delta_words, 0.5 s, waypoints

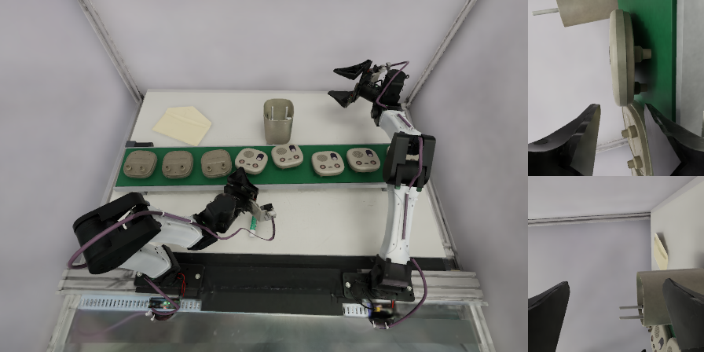R 244 649 750, -76 2 65, 0 100 -4, 88. L -75 739 423, 44 27 85, -12 96 -24, 44. Camera 844, -1 87 50, 100 1 0

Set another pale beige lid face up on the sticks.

R right 0 tipaway 0 L right 10 up 5 cw 2 tipright 2
